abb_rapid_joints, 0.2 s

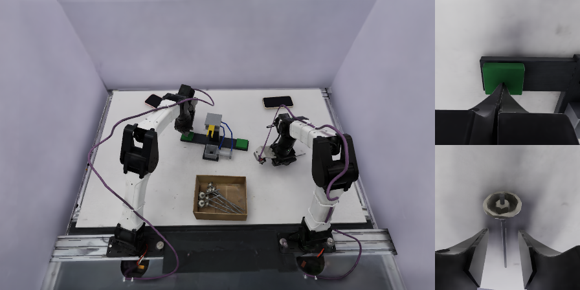R joints 8 110 72 -55 -4 -98, 335 -278 14, -5 7 -100, 96 29 -3, 40. L joints -20 133 114 -53 -2 -9, 467 145 42, 30 -6 -95, -18 -98 0, 0. Camera -158 15 926, 53 -1 -85, -2 -100 0
T_ROB_R: MoveAbsJ [8.4,109.6,72.2,-55.2,-3.9,-98.3], vmax, fine, tool0;
T_ROB_R: g_MoveTo 40.1;
T_ROB_L: MoveAbsJ [-19.7,133.2,114.2,-53.5,-2.1,-8.7], vmax, fine, tool0;
T_ROB_L: g_MoveTo 0.0;

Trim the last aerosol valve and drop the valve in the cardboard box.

T_ROB_R: MoveAbsJ [8.4,109.9,73.8,-55.5,-4.3,-96.9], vmax, fine, tool0;
T_ROB_R: g_MoveTo 45.9;
T_ROB_L: MoveAbsJ [-19.7,136.4,113.2,-50.2,-2.3,-8.9], vmax, fine, tool0;
